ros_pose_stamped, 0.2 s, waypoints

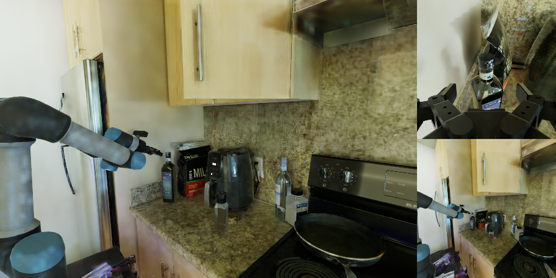R 489 408 312, 82 32 -48, 37 -93 1, 85. Camera 126 -727 545, 53 84 -13, 84 -54 -2
pose: {position: {x: 0.4890, y: 0.4083, z: 0.3124}, orientation: {x: -0.843, y: -0.164, z: -0.503, w: 0.095}}
gripper: {position: 0.0848}

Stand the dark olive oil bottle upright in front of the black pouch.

pose: {position: {x: 0.4875, y: 0.4077, z: 0.3145}, orientation: {x: -0.843, y: -0.164, z: -0.504, w: 0.095}}
gripper: {position: 0.0849}
